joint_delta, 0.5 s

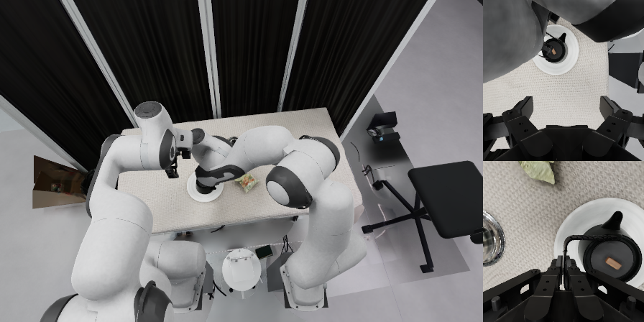R joints 24 25 20 -119 -27 142 139, 442 148 86, 12 -8 -99, -86 50 -14, 4. L joints 0 -41 1 -153 -1 113 45, 337 250 315, 3 -2 -100, -100 -2 -3, 85. Camera -108 32 1157, 48 -2 -88, -1 -100 2

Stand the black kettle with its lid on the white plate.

R496505503500504506496522
